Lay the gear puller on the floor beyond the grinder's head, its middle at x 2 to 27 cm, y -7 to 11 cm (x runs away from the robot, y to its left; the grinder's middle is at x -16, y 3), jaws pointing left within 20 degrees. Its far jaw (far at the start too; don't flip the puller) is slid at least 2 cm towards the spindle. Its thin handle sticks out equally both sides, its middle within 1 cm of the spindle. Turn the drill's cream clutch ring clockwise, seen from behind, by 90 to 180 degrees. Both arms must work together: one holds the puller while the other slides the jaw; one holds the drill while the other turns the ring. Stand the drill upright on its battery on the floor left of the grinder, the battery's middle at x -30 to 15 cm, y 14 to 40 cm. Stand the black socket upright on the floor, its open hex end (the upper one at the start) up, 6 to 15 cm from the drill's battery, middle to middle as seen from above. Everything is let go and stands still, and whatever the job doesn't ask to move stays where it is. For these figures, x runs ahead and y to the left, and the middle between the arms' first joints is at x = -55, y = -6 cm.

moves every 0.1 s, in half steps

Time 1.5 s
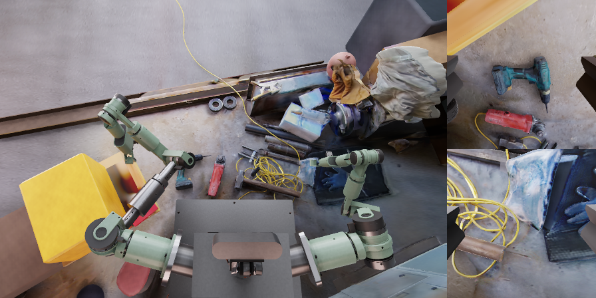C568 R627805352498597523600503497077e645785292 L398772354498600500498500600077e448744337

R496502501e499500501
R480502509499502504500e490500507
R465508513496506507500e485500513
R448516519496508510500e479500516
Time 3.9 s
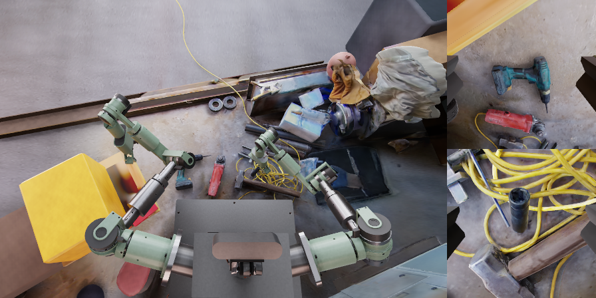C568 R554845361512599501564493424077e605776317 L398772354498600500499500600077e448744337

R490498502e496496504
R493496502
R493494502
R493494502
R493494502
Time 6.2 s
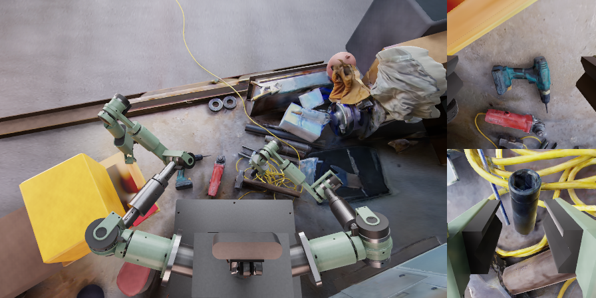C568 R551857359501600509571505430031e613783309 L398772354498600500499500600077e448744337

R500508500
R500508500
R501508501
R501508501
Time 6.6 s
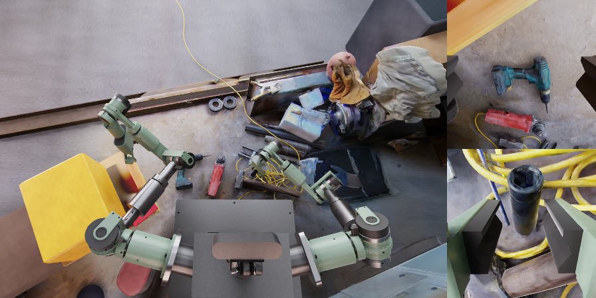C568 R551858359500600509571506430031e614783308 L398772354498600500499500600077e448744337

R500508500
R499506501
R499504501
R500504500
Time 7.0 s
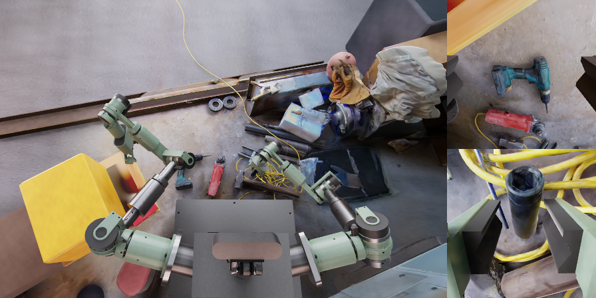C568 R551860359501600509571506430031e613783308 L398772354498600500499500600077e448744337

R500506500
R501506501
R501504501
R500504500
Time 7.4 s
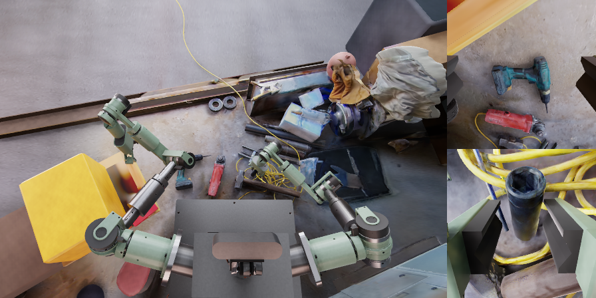C568 R551861359500600509571506430031e613784308 L398772354498600500499500600077e448744337

R500504500
R500504500
R501506501
R500506500
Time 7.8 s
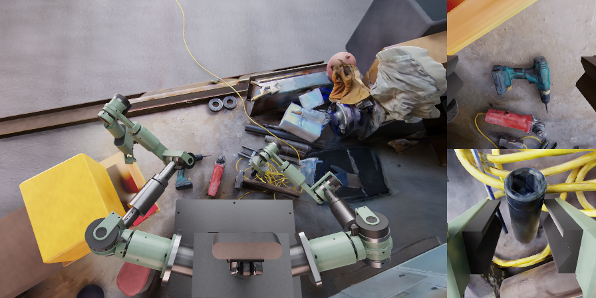C568 R551862359500600509571506430031e613784308 L398772354498600500499500600077e448744337

R500504500
hold
hold
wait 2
R500500500500500500469
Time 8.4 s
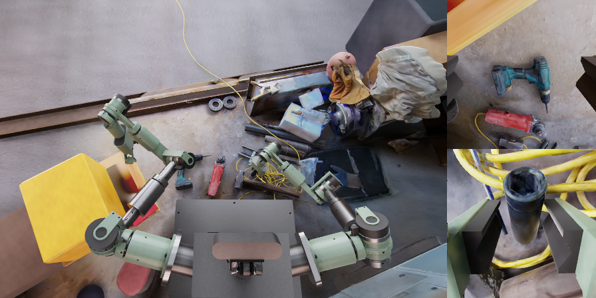C568 R551862359501600509571506430027e613784308 L398772354498600500499500600077e448744337

R500500500500500500469
R500500500500500500479
R500500500500500500479
R500500500500500500479
R500478500
R500454500
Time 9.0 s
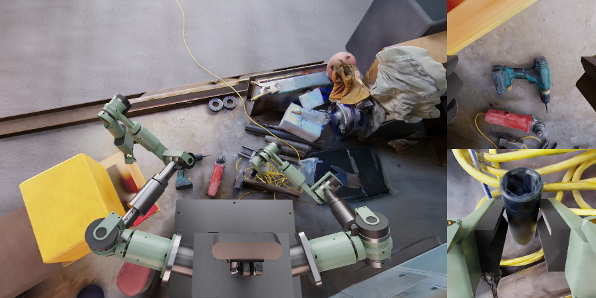C568 R551861359501600509572505430022e613784308 L398772354498600500499500600077e448744337

R494434500503492500490
R484418502507486501490
R473438502513478501490
R468464502516472501490
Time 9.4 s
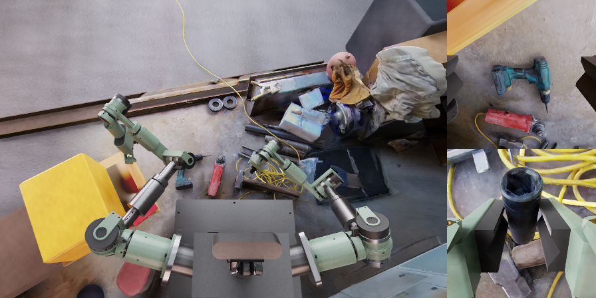C568 R547846359499599515580510441022e614781311 L398772354498600500499500600077e448744337

R466472501516470501490
R465472499516470501490
R465472499514470503490
R465472499514470503490
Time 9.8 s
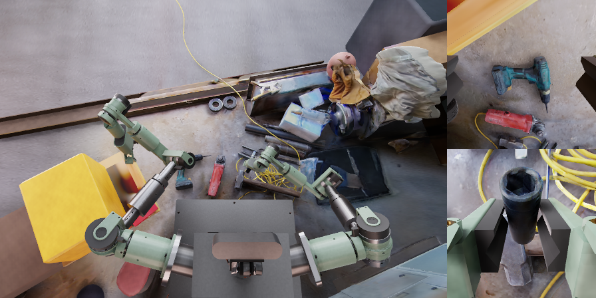C568 R541841359494597524590516460022e614781312 L398772354498600500499500600077e448744337

R466474501516472501490
R465474499516470501490
R465472499516470501490
R465472499517470503490
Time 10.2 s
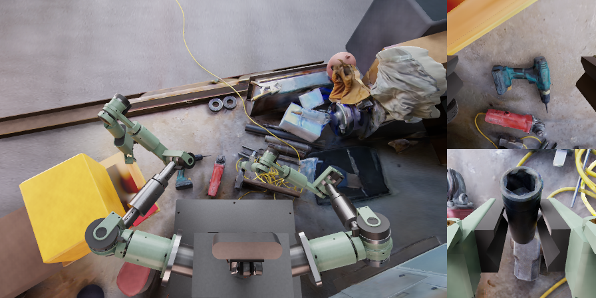C568 R533835359486593533597520484022e616780314 L398772354498600500499500600077e448744337

R465472499517470503490
R467472499516470501490
R465472499516470501490
R465474499514472503490
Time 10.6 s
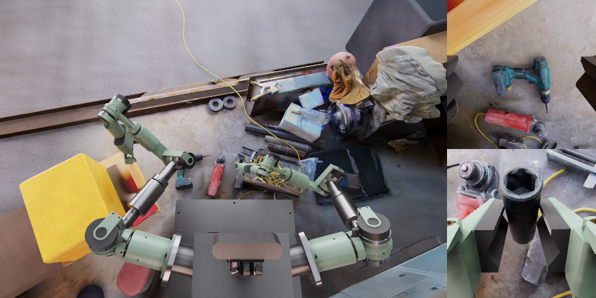C568 R524828359475588541597522512022e618778317 L398772354498600500499500600077e448744337

R465472499514470503490
R465472499516470501490
R465472499516470501490
R465472499516470501490
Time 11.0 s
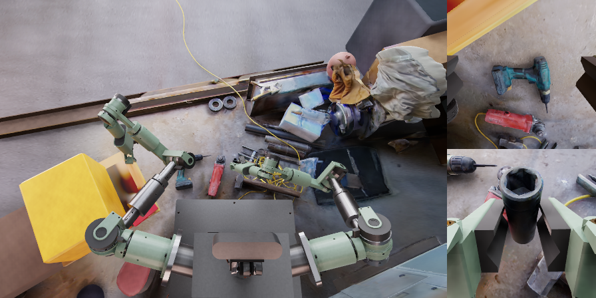C568 R516822359464583543591520537022e620775320 L398772354498600500499500600077e448744337

R465472499516472501490
R465472499516470504490
R465472499516470504490
R467472499516472501490
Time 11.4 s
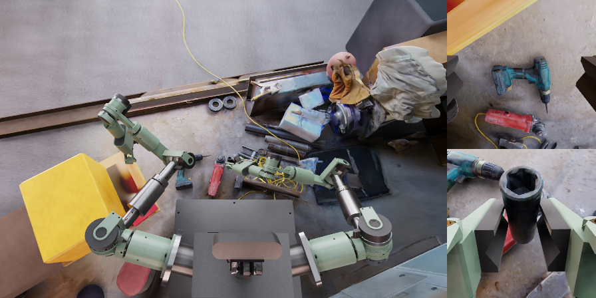C568 R508816359452577543579516559022e623772324 L398772354498600500499500600077e448744337

R466472498516470501490
R465472499516470501490e506494506
R465472499516470501490e503498503
R463472498514472503490
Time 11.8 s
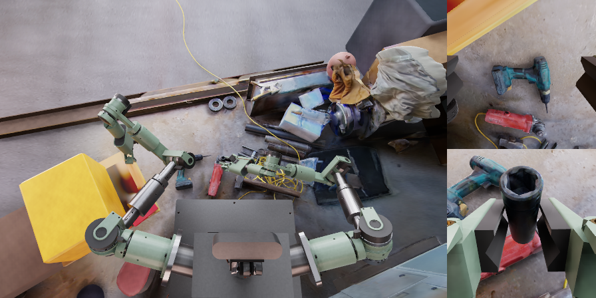C568 R500810358442571539562508578022e624770326 L398772354498600500499500600077e448744337

R480486498507484501490
R497496500
R500500500
hold
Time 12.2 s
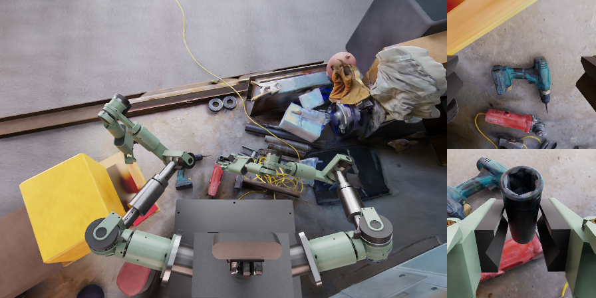C568 R499809358440570538559507581022e625768327 L398772354498600500499500600077e448744337

hold
hold
R493506499e496502499
R474526498499498501490e486506495
R450550497496494501490e470512491
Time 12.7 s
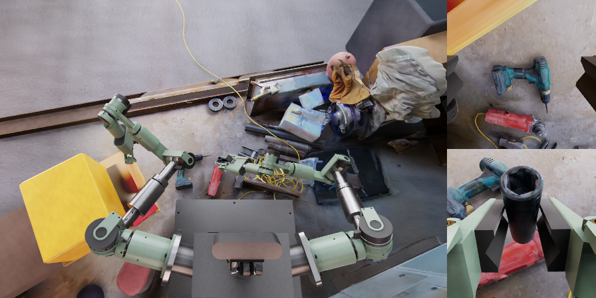C568 R496811358439570537558508581022e623769327 L398772354498600500499500600077e448744337

R436574494496492501490e457516487
R426590493496490501490e449518481
R425604491500490500490e442520477
R428610491501492501490e436520474
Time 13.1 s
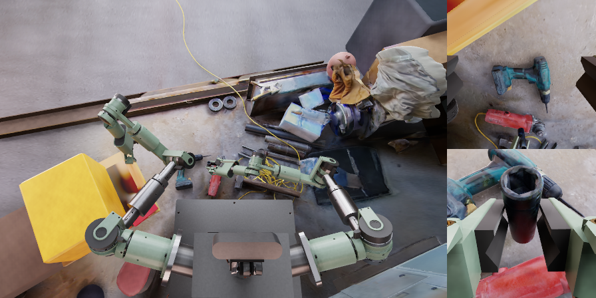C568 R481830358436570532552509585022e613772324 L398772354498600500499500600077e448744337

R435608493506490500490e436518471
R446604492507490498490e437516470
R456590494508492500490e443512473
R467572499510494498490e453508477
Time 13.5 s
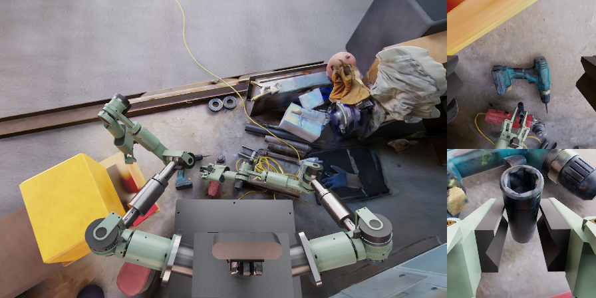C568 R469854357434568532545502589022e600776317 L398772354498600500499500600077e448744337

R479550499510496498490e463506481
R487528499e480504489
R496510499e491502494
hold
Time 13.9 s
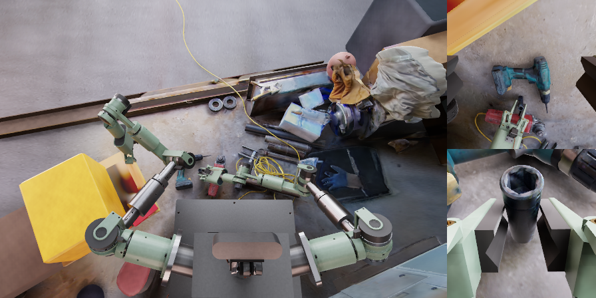C568 R467859356434568533544500590022e595777315 L398772354498600500499500600077e448744337

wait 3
R500502500
R500504500
R500506500
R500506500e498520470
